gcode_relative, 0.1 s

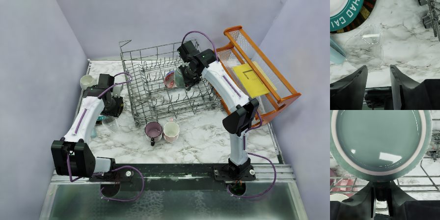R 378 -80 230, 42 9 -90, 28 -96 3, 15. L 255 291 153, 32 1 -95, -15 -99 -6, 35. Camera -166 47 948, 49 -1 -87, -1 -100 1

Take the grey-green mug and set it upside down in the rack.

T1 G91 G1 X-0.7 Y-0.6 Z-0.1 A-0.2 B0.3 C0.0 S0.0
T2 G91 G1 X0.0 Y0.0 Z0.0 A0.0 B0.0 C0.0 S35.9
